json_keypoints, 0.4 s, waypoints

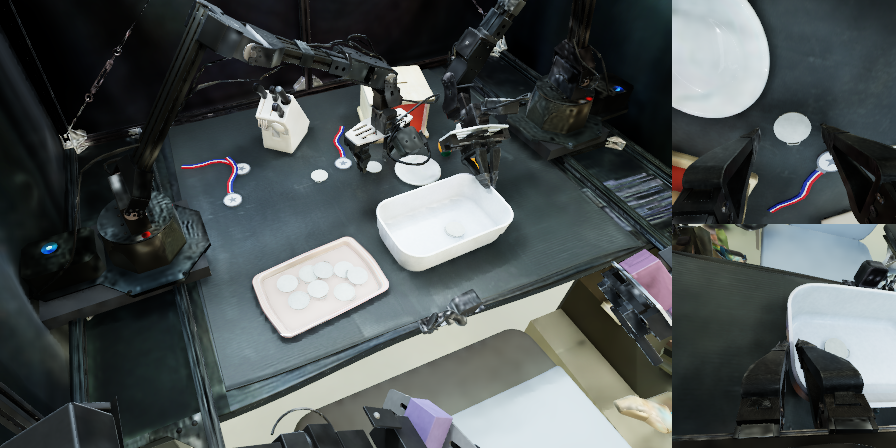R -144 -167 72, -86 8 -51, -3 98 20, 5. L 66 -29 14, 0 0 -100, -21 98 0, 58. Camera -635 377 680, 62 -28 -73, -41 -91 0
{"right": {"points": [-40.9, -177.0, 133.4, -143.2, -179.3, 69.6, -143.9, -154.9, 74.6]}, "left": {"points": [65.1, -29.1, 134.3, 57.3, 9.0, 14.3, 73.9, -67.1, 14.4]}}

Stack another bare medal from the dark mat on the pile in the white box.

{"right": {"points": [-40.9, -176.8, 133.5, -143.3, -177.0, 70.0, -143.8, -156.6, 74.3]}, "left": {"points": [64.8, -26.1, 131.3, 60.4, -3.3, 11.4, 70.0, -47.3, 11.1]}}
